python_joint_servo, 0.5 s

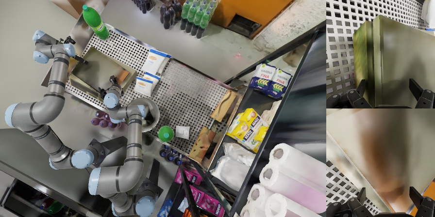R joints 130 -51 84 -156 -88 -109, 535 394 124, 39 38 -84, 40 75 53, 88. L joints 131 -47 66 -90 -122 44, 521 690 119, 15 -58 -80, 0 -81 59, 88. Camera 493 -39 1333, 6 5 -100, 58 -81 -1
right.servo_j([2.274, -0.887, 1.474, -2.731, -1.537, -1.898])
right.gripper.move(0.088)
left.servo_j([2.286, -0.828, 1.159, -1.574, -2.138, 0.765])
left.gripper.move(0.088)

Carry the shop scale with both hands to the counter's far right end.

right.servo_j([2.270, -0.873, 1.442, -2.725, -1.522, -1.905])
left.servo_j([2.274, -0.808, 1.129, -1.558, -2.150, 0.757])
